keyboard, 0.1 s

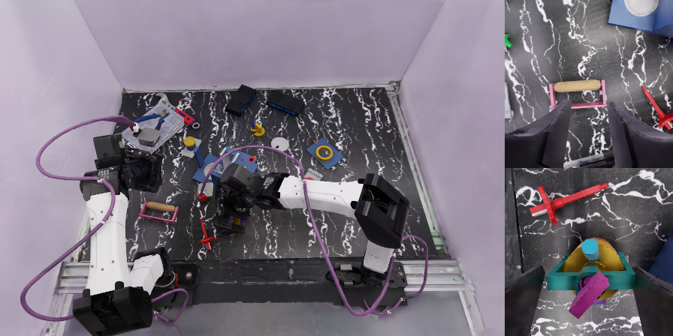R -84 865 334, -64 77 0, 2 2 100, 86. L -288 758 405, 17 77 62, 96 0 -26, 35. Camera 962, -1 87 50, 100 1 0

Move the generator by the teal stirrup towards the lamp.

R> r2 s1
